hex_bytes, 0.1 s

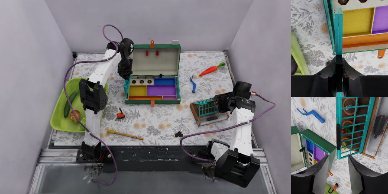R 349 808 448, 7 82 56, 21 54 -82, 34. L -126 806 614, 6 97 23, 99 -4 -10, 8. Camera 972, -2 86 52, 100 3 0

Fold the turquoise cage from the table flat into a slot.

800800800800800800A2D7FF7FD8248078097F2FFF
